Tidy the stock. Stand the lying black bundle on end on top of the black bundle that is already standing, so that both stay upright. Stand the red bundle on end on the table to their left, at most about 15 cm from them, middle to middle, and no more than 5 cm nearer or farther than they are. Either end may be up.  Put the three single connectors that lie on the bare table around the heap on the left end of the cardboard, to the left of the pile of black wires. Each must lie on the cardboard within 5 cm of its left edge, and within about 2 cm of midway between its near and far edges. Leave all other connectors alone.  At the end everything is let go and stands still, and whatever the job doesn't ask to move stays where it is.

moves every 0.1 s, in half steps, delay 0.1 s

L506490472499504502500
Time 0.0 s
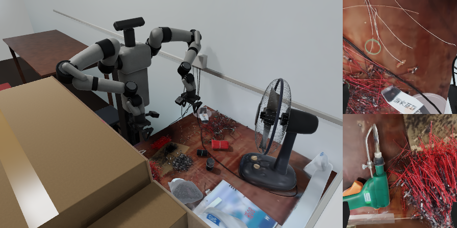C534 R460692484500600496566497425089e384605490 L526693547498600501433498574089e534607622

L510480444497506501500
L513476435496506500500
L510474433496510500500
L513474435497510501500e506492453
L513474435496508500500e506490455
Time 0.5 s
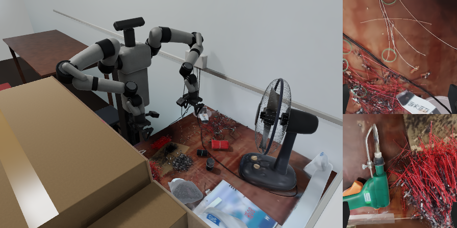C534 R460692484500600496566497425089e384605490 L529688534497600500436498577089e536608614

L509472435495508502500
L505476434496510505500
L510478438497508503500
L509474435496508500500
L511476436496510500500
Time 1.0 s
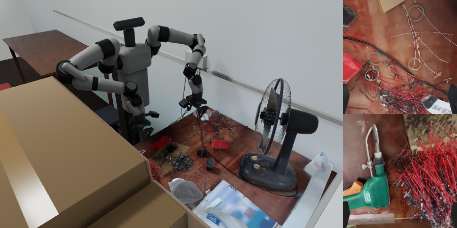C534 R460692484500600496566497425089e384605490 L531683519494600498440498580089e537608604

L510476438496510500500
L507484462
L505488470
L507488470498504499500
L508486467498506499500
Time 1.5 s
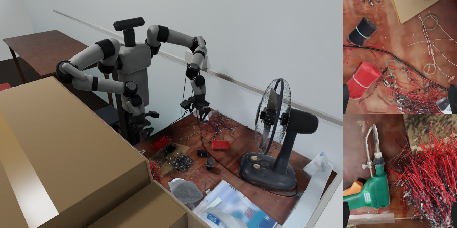C534 R460692484500600496566497425089e384605490 L533679509493600497443499582089e538609596

L506486472497506501500
L506490479
L506492483
L503496486
L506492485
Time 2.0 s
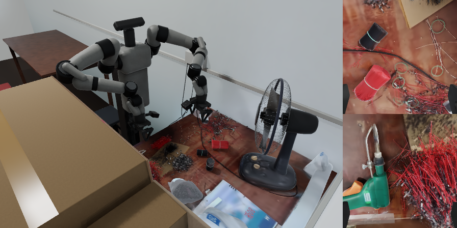C534 R460692484500600496566497425089e384605490 L534677505492600496445499583089e537610593

L505492487498504499500
L507492488
L507494488
L505496491
L502496494
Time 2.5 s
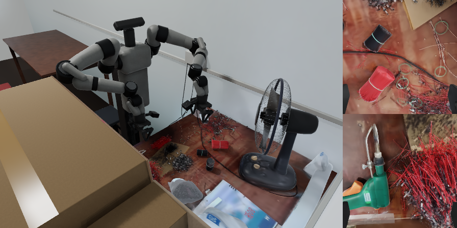C534 R460692484500600496566497425089e384605490 L534676502492600496446499584089e537610591

L503496497
L503496497
L503498497
hold
hold
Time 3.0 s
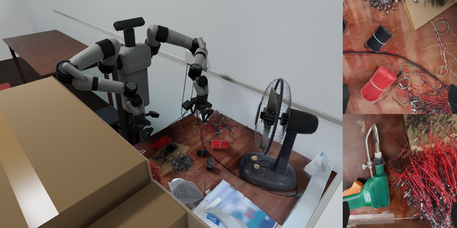C534 R460692484500600496566497425089e384605490 L534676502492600496446499584089e537610590

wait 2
L502526494501514492495
L502552488502528482495
L497572490507534481492
L494570487504534482495
L499570487502532482492
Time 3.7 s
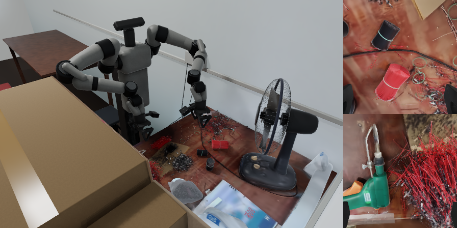C534 R460692484500600496566497425089e384605490 L536686499506600498466504594079e536612587

L497574490505532481495
L497574490507532481492
L494572487504532482495
L493544491502520490500
L493540495503518492495
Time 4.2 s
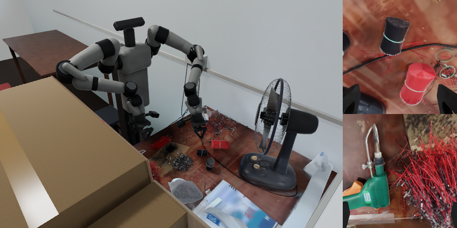C534 R460692484500600496566497425089e384605490 L536701496521598499491503600069e534617581

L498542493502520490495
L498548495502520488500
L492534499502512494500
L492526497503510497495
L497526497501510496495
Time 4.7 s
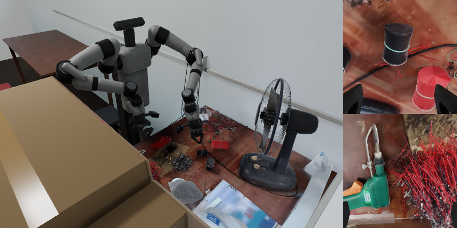C534 R460692484500600496566497425089e384605490 L537707494529596497504502600062e532620578

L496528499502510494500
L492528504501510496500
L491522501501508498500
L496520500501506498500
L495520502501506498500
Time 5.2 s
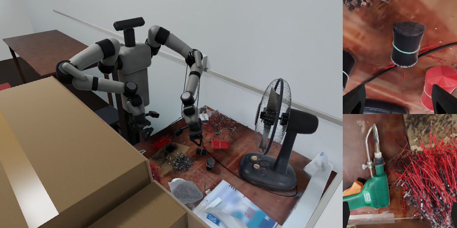C534 R460692484500600496566497425089e384605490 L538711493533594495511501599059e532622576

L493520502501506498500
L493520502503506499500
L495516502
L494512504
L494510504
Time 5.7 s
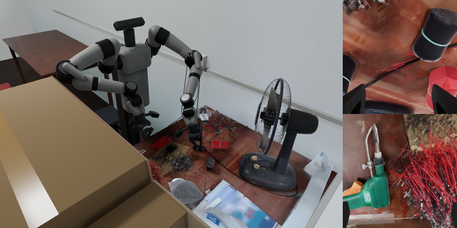C534 R460692484500600496566497425089e384605490 L538713493534594495514500599059e531623575

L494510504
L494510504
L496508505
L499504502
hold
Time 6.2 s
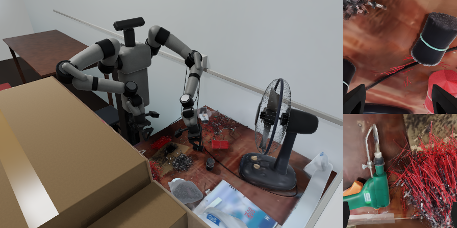C534 R460692484500600496566497425089e384605490 L537714493534594495515500599059e531623576

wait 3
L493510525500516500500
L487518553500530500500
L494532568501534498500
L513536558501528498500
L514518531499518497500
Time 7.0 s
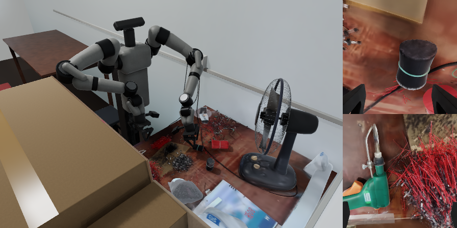C534 R460692484500600496566497425089e384605490 L534721503531594487537500593059e533623581

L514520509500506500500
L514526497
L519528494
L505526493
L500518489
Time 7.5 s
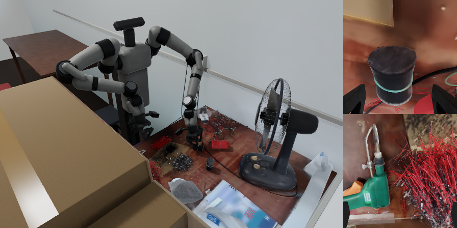C534 R460692484500600496566497425089e384605490 L537728505531594487540499592059e533625582

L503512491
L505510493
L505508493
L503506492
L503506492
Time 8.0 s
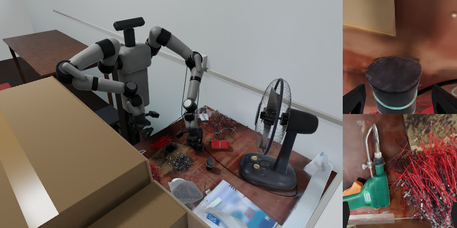C534 R460692484500600496566497425089e384605490 L538731504531594487539499592059e532627581

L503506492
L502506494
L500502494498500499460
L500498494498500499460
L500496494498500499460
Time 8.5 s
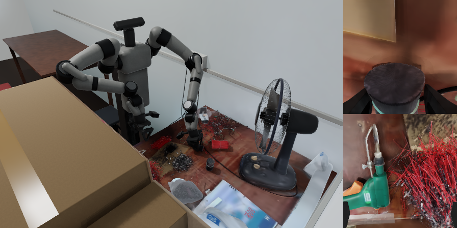C534 R460692484500600496566497425089e384605490 L539732504531594487540500592040e532628580

L501496496498498499461
L501496496498498499461
L501498498500500500461
hold
L501496496
L501496496
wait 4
L499464497494490511490
L499430497487480523490
L509424493484474526490
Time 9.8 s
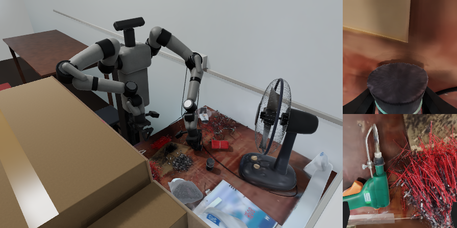C534 R460692484500600496566497425089e384605490 L534727502523596484535507593040e533627582

L527442491485472522490
L519466490488474526490
L508474484486476527490
L509478480485476529490
L507488488487476529490
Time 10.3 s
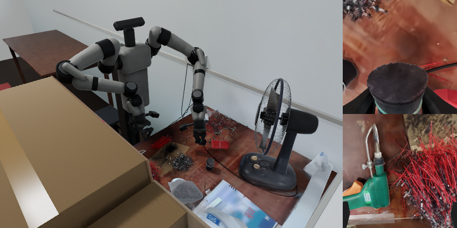C534 R460692484500600496566497425089e384605490 L539714496507596474509525596040e536623588

L510488484488476527490
L513488483488474527490
L511488483488474527490
L511490483485476529490
L511492483485476529490
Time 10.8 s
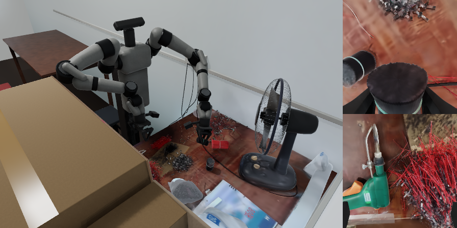C534 R460692484500600496566497425089e384605490 L541709489490592462482536591040e536627590

L513494483488474527490
L510496484488474527490
L509496480486476527490
L508498479485476529490
L509500482487474529490
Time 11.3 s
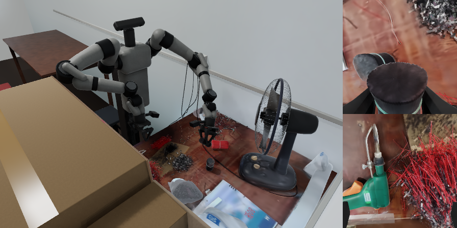C534 R460692484500600496566497425089e384605490 L545706484479582447454539580040e536632591

L502500477487476529490
L501500475485476529490
L505502476485476529490
L504506478487476529490
L506508479488474527490
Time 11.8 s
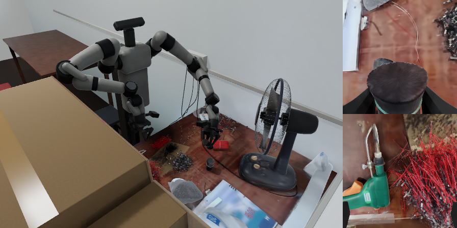C534 R460692484500600496566497425089e384605490 L546705478473569433430534563040e534640591

L503506475486474527490
L503506475485476529490
L506508479485476529490
L506510479485476529490
L502508477487476529490
